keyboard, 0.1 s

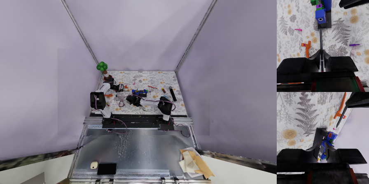R -55 876 434, -32 72 62, -27 -69 67, 24. L -197 872 523, 76 63 13, -2 22 -98, 9. Camera 972, 0 87 50, 100 0 0

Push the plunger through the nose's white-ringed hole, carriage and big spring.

R> x1 L> d3 s1 x9
